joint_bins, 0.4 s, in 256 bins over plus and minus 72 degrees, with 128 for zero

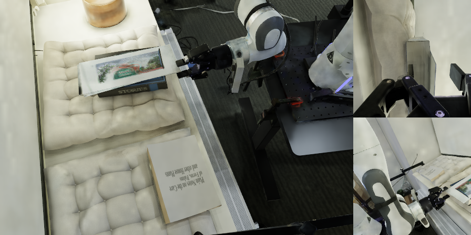R joints -20 29 1 -156 151 89 -94, 513 -32 99, 99 17 -3, 3 0 100, 52. Camera 589 486 749, -6 -47 -88, -99 13 0

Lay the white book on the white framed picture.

124 128 130 119 120 124 122 131
